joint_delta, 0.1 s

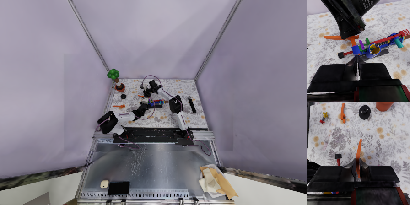R joints 36 134 115 -30 -42 -31, 405 109 110, 1 83 -55, 99 -7 -8, 13. L joints -51 82 32 25 -36 -16, 306 76 108, 92 -20 -34, -21 -98 1, 0. Camera -175 -4 972, 50 0 -87, 1 -100 0

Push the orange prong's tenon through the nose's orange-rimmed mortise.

R505497497498507503487 L506503502499505501500
